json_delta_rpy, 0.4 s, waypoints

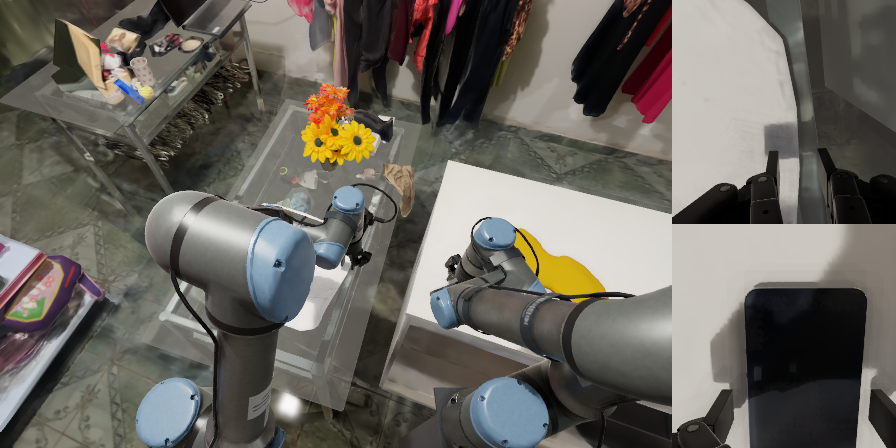R 323 -329 70, 0 0 -100, -93 -36 0, 87. L 434 -26 40, -1 0 -100, -40 -92 1, 29. Camera -95 -11 1031, 56 2 -83, 1 -100 -2

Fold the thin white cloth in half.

{"right": {"position": {"x": 0.0, "y": 0.1, "z": 0.0}}, "left": {"position": {"x": 2.1, "y": 2.9, "z": -25.2}, "rotation": {"roll": 0.4, "pitch": -0.7, "yaw": 0.6}, "grip": 0.32}}
